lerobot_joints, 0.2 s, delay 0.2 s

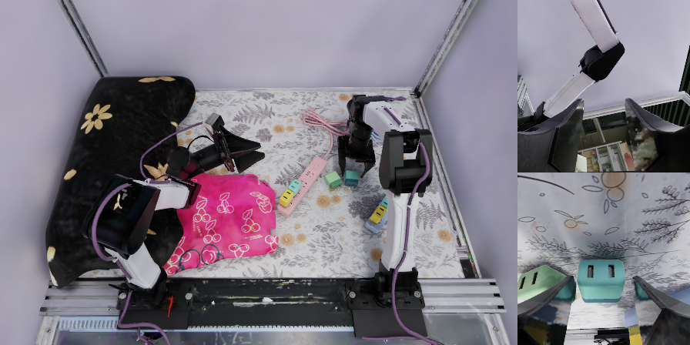R joints 4 133 105 -69 0 10, 380 -273 26, -11 0 -99, -10 -99 1, 57. L joints -21 98 37 81 47 -110, 298 30 276, 32 -92 23, -2 23 97, 43. Camera -178 19 964, 51 1 -86, 0 -100 -1
{"right_j1.pos": 3.5, "right_j2.pos": 132.8, "right_j3.pos": 105.3, "right_j4.pos": -69.5, "right_j5.pos": -0.2, "right_j6.pos": 9.7, "right_grip.pos": 65, "left_j1.pos": -21.4, "left_j2.pos": 97.5, "left_j3.pos": 37.5, "left_j4.pos": 80.6, "left_j5.pos": 47.0, "left_j6.pos": -109.8, "left_grip.pos": 50}

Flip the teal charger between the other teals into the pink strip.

{"right_j1.pos": 3.6, "right_j2.pos": 133.2, "right_j3.pos": 105.5, "right_j4.pos": -69.5, "right_j5.pos": -0.1, "right_j6.pos": 9.8, "right_grip.pos": 66, "left_j1.pos": -21.4, "left_j2.pos": 97.5, "left_j3.pos": 37.5, "left_j4.pos": 80.6, "left_j5.pos": 47.0, "left_j6.pos": -109.8, "left_grip.pos": 51}
